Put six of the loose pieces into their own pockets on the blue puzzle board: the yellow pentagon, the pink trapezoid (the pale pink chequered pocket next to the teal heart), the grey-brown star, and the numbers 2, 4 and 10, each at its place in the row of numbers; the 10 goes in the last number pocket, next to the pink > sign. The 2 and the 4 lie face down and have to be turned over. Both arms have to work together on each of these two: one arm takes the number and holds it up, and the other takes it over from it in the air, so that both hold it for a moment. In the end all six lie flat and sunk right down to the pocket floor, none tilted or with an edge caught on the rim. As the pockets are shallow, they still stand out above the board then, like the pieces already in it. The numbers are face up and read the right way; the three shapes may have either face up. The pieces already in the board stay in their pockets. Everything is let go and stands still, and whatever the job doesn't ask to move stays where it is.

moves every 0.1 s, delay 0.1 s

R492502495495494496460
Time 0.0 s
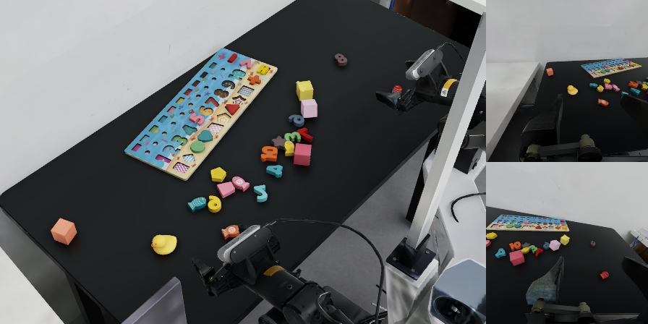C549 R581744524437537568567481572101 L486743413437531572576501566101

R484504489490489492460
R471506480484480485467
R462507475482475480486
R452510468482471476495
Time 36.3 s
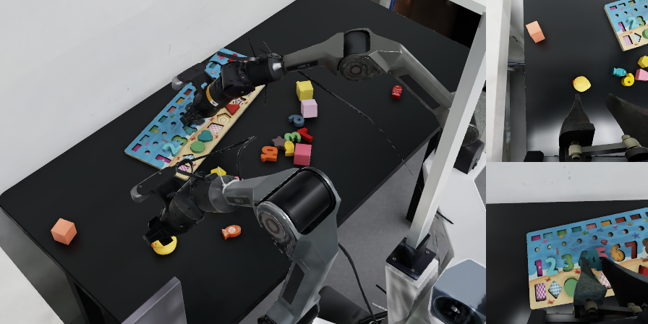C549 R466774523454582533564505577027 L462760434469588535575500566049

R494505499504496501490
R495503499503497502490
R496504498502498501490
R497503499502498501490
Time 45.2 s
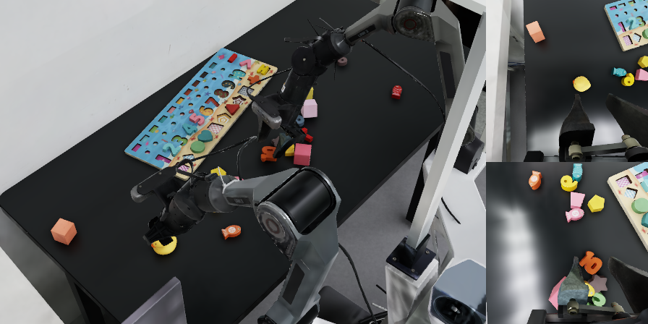C549 R512776501463589472441500580052 L462760433469588535575500566049

R499510502
R500511501
R500511501
R500511500
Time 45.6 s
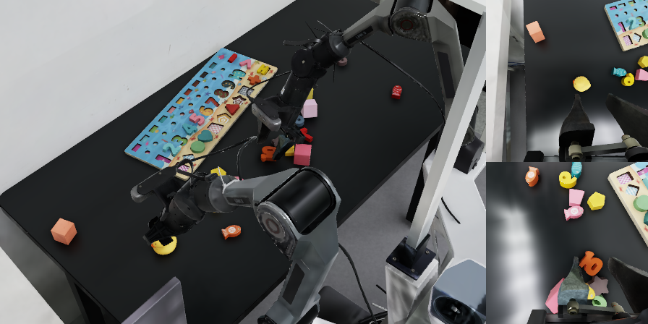C549 R511778502463589473441500581052 L462760433469588535575500566049

R500511500
R501509500
R501505500
R501503500
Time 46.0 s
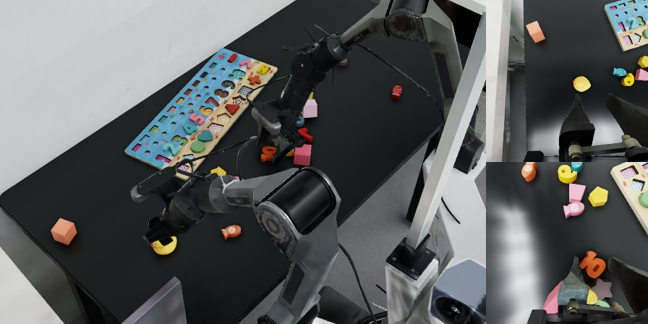C549 R511781502463589473441500581052 L462760433469588535575500566049

R500502500
R500502500
R500502499
hold
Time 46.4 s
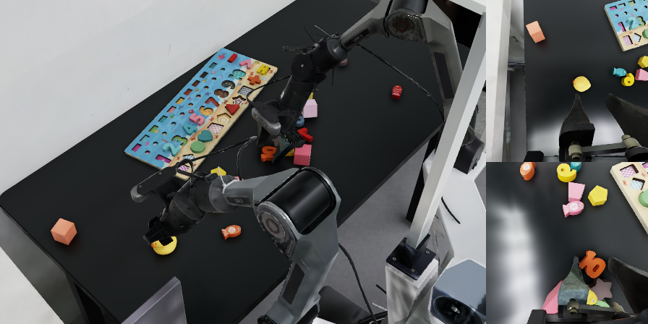C549 R511781502463589473441500581052 L462760433469588535575500566049

hold
hold
hold
R500500500501500500460
R500500500501500500460
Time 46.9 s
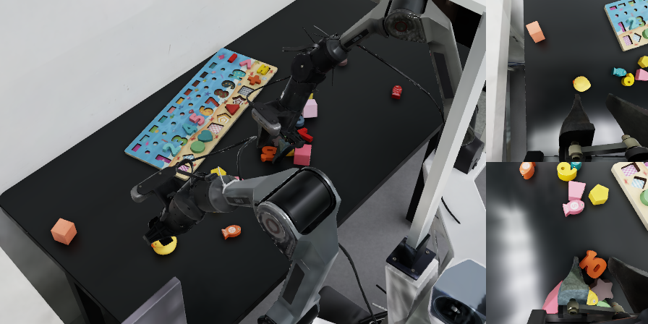C549 R511782502463589473441500581048 L462760433469588535575500566049

R500499500501500500460
R500499499500500500460
R500500499500500500460
R500489499
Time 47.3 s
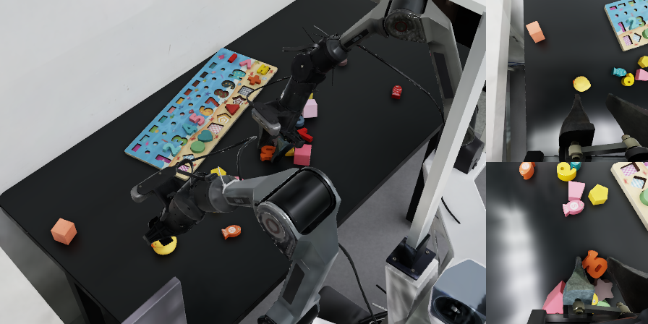C549 R511782502463589473441500581044 L462760433469588535575500566049

R501478500
R500469500
R499465500
R495474511499502500490
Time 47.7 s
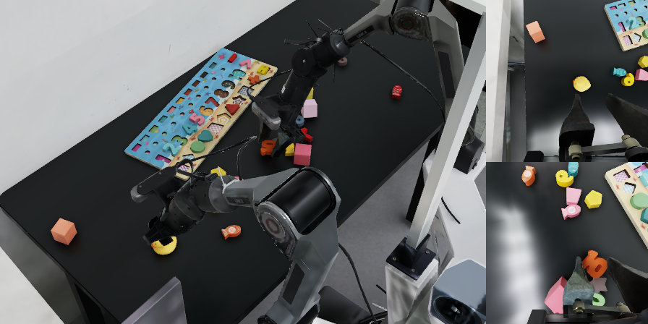C549 R511776503463589474442499582044 L462760433469588535575500566049

R491484523498505499490
R487491542497509498490
R485495559497512498490
R485497567497513497490
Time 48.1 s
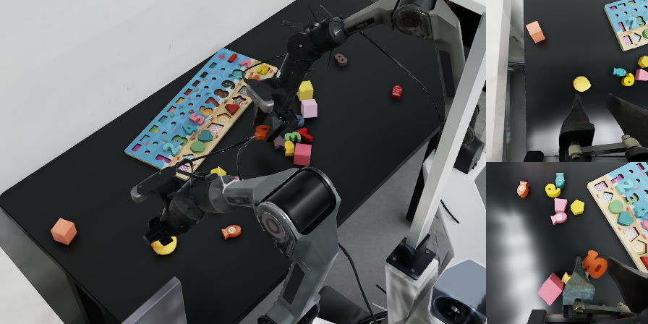C549 R507771511461589475447501585044 L462760433469588535575500566049

R485497568497512498490
R485497567497511499490
R486497567498510499490
R486498567499509500490
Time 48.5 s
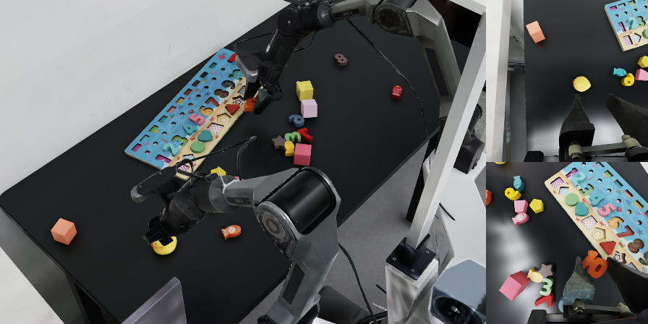C549 R501770534459589479460503592044 L462760433469588535575500566049

R486497567500509500490
R486497567501508501490
R486496567502508502490
R488500563504507503490
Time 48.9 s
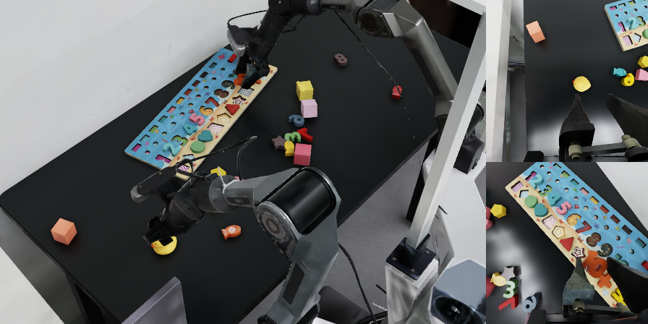C549 R494770560455588485471501596044 L462760433469588535575500566049

R491504558504506503490
R495510536502504501490
R499514516
R500512502
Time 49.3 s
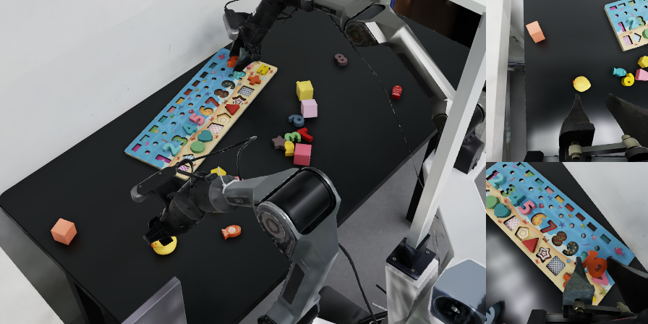C549 R491773574452587491476498597044 L462760433469588535575500566049

R499507498
R498504498
R497504497
R497503498
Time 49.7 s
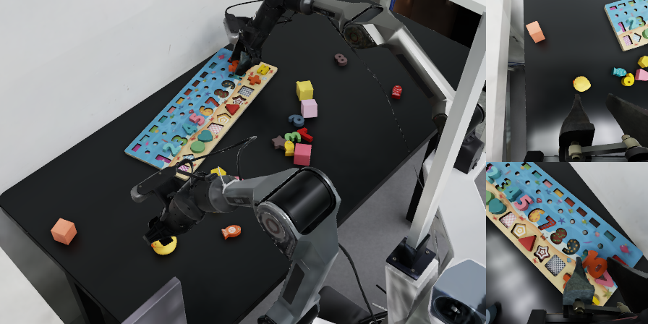C549 R492776574453588490477499597044 L462760433469588535575500566049

R498501499
R498499499
R498499499
R498499499
R498499499
R498499499
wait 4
R500502499500500499490
R501505498
R501505498
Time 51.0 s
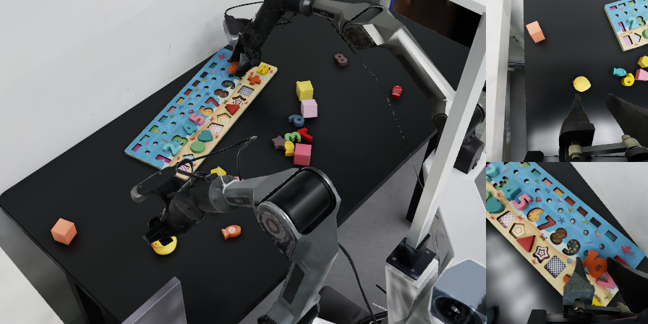C549 R492777573453588490477499597044 L462760433469588535575500566049

R502507498499500499490
R502507498
R502505499
R501504499
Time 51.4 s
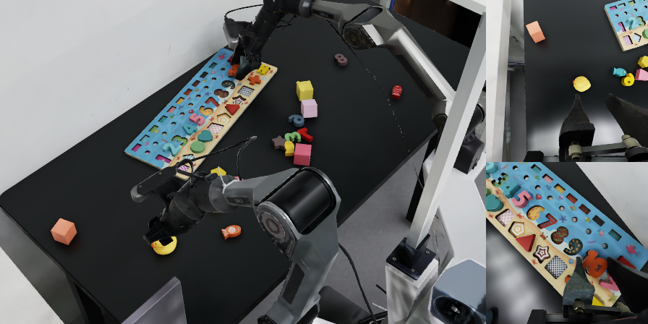C549 R492779572454588490477499597044 L462760433469588535575500566049

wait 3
R501503499499501499490
R501505499
R501506499
R501506499
R501504499
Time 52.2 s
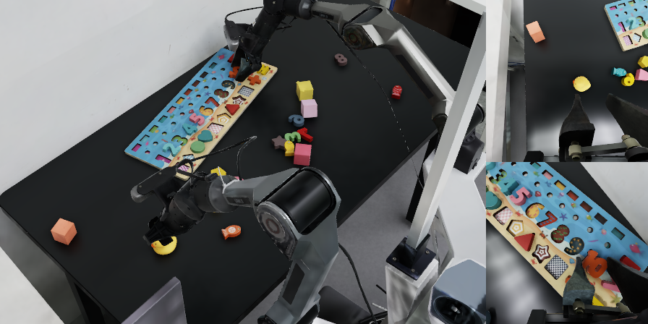C549 R492781572455588489477500597044 L462760433469588535575500566049

R500503499
R500502499
R500502499
R501502499
R501502499
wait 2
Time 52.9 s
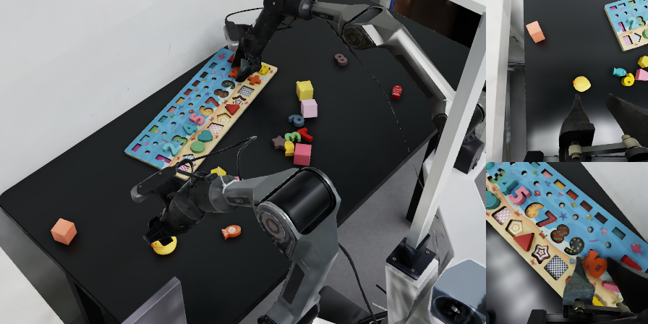C549 R492781572454588490477500597044 L462760433469588535575500566049

R500501500499500499514
R500502500499499499507
R500501499499499499505
hold
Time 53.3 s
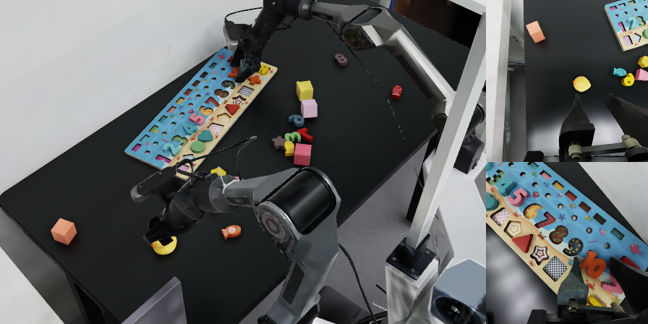C549 R492781573454588490477500597052 L462760433469588535575500566049

hold
hold
hold
R501490500
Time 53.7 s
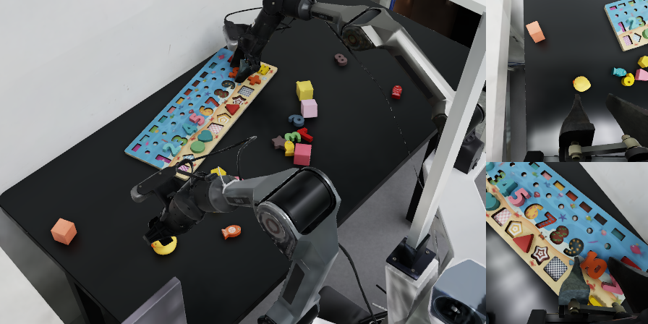C549 R492781572454588489477500597050 L462760433469588535575500566049

R502479500
R501460501501500502500
R499444502503501505500
R496450490501506501500
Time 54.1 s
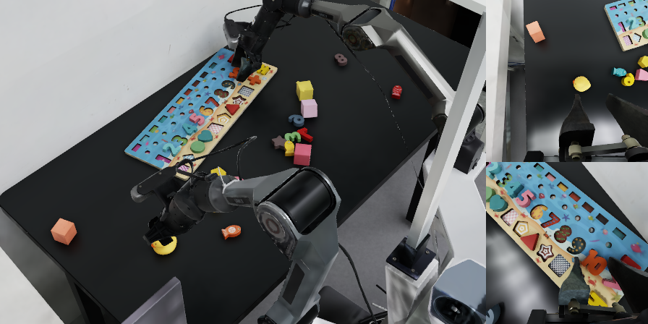C549 R493777571456589487476503597050 L462760433469588535575500566049

R493465477498510496500
R492483454494518489500
R492494436492523484500
R492496427494526484500
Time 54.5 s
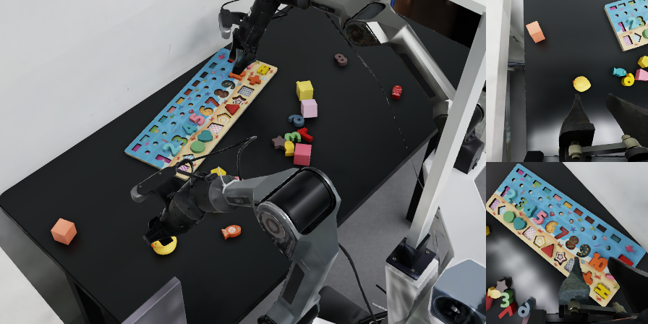C549 R491768562462592489489508599050 L462760433469588535575500566049

R491492427497527485500
R490491431500528489500
R490491433503529491500
R491492434505529494500
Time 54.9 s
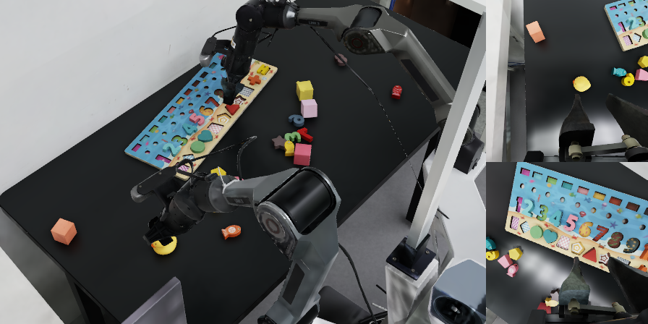C549 R489768535479597493519511598050 L462760433469588535575500566049

R490492433507528497500
R489491433508527501500
R488491433508527504500
R487491433508527509500
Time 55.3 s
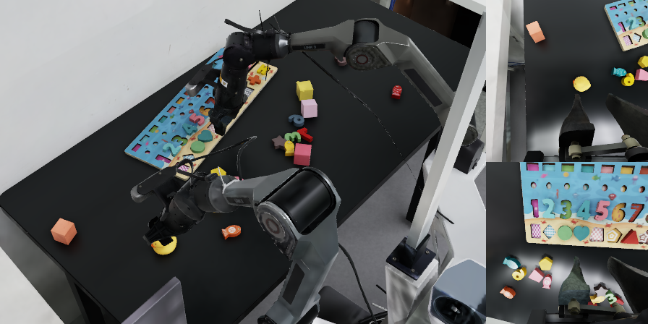C549 R486769510487599506547501588050 L462760433469588535575500566049

R487491433508527512500
R489504448506521511500
R490516464504515510500
R493523484503508507500
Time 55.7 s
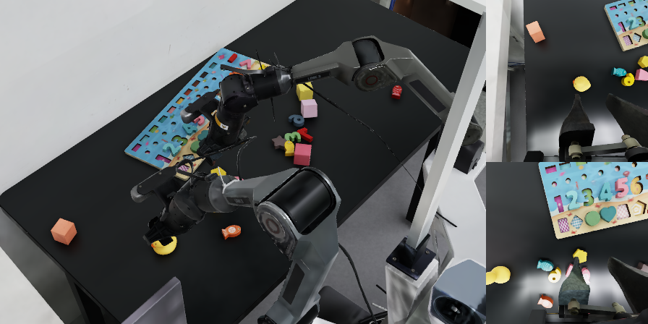C549 R483769488482596519568498573050 L462760433469588535575500566049

R496523499502504504500
R496512503501502503500
R495503503500500503500
R495497503500500503500
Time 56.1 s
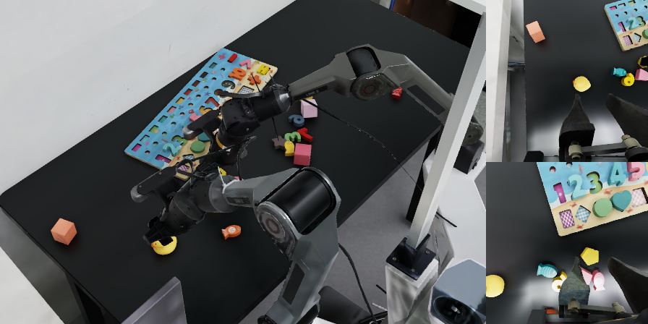C549 R483777485481596522572498569050 L462760433469588535575500566049

R496496503
R496496503
R496496503
R497496503
